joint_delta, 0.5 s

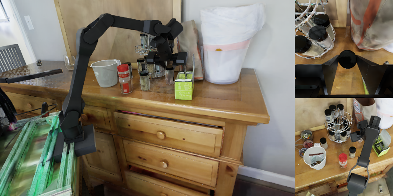R joints 11 116 101 -45 -22 -31, 483 157 87, 40 45 -80, 74 -67 -1, 41. Camera 134 -593 347, 25 85 -46, 94 -32 -9

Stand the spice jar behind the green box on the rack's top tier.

R522446701344490576494
